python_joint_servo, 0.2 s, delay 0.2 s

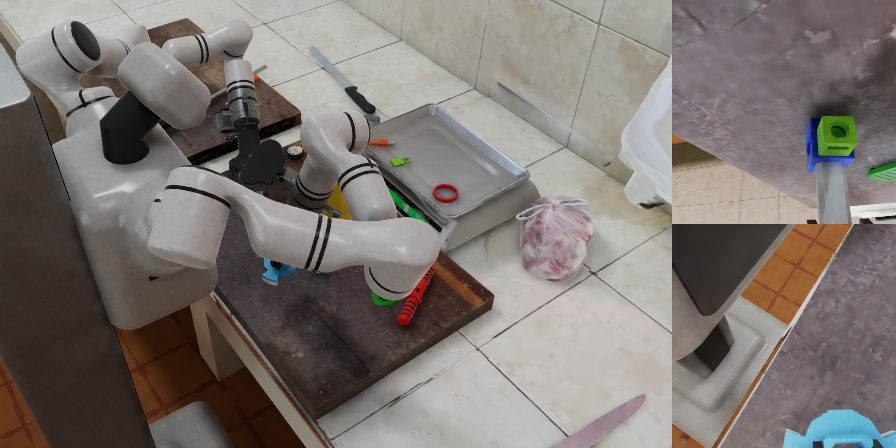R joints 47 76 -110 -120 -86 -91 136, 191 -86 145, -13 32 -94, 84 53 6, 32. L joints -39 -89 100 48 71 106 107, 250 109 129, -36 -79 -49, 91 -40 -2, 33. Camera -221 -833 1010, 42 60 -68, 82 -58 0
right.servo_j([0.829, 1.323, -1.927, -2.094, -1.505, -1.586, 2.374])
right.gripper.move(0.032)
left.servo_j([-0.686, -1.546, 1.737, 0.836, 1.247, 1.858, 1.863])
left.gripper.move(0.033)

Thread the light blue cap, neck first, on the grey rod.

right.servo_j([0.607, 1.273, -1.774, -2.087, -1.401, -1.515, 2.149])
right.gripper.move(0.018)
left.servo_j([-0.629, -1.429, 1.671, 0.893, 1.157, 1.909, 1.668])
